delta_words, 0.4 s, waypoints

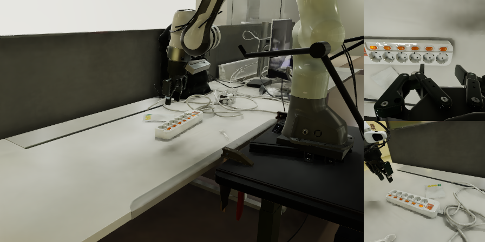R -36 317 1221, -15 98 11, -50 2 -86, 61. Camera 465, 0 31 95, 100 0 0

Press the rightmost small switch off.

R right 25 up 28 near 4 tipnear 1 open 26
